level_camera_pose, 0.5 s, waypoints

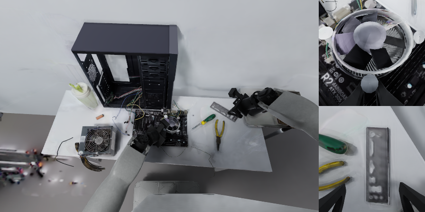R 403 773 374, -30 93 22, 60 1 80, 70. L 26 827 257, 52 71 48, 68 0 -74, 15. Base. Head 0 64. Camera 864, 0 89 45, 100 0 0
R601693343470593522560501580070 L507707314552571548568500426015 B500500500 E500500

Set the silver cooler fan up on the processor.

R601693343470593521560501580072 L507708315553569549567501426000
